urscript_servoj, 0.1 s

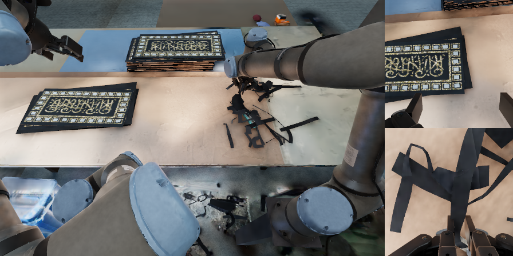R joints -67 -118 -98 -55 90 47, 617 -229 56, -1 0 -100, -42 -91 0, 15. L joints -46 -52 -112 -83 71 41, 371 405 422, 48 2 -88, -3 -100 -4, 88. Camera -113 0 763, 56 3 -82, 3 -100 -1
servoj([-1.1650, -2.0532, -1.7047, -0.9550, 1.5759, 0.8192]) # right
rq_move(211) # right
servoj([-0.8054, -0.9156, -1.9466, -1.4563, 1.2469, 0.7207]) # left
rq_move(0) # left

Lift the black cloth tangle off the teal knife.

servoj([-1.1626, -1.9389, -1.6919, -1.0785, 1.5763, 0.8211]) # right
rq_move(254) # right
